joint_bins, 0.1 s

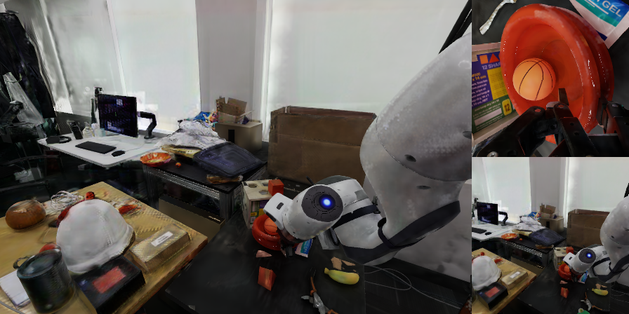R joints 55 73 -44 -112 -27 188 16, 621 66 81, 47 -39 -79, -62 50 -61, 30. Camera 325 528 564, 70 -62 -36, -66 -75 1

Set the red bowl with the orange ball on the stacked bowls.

131 127 128 125 128 128 130 126
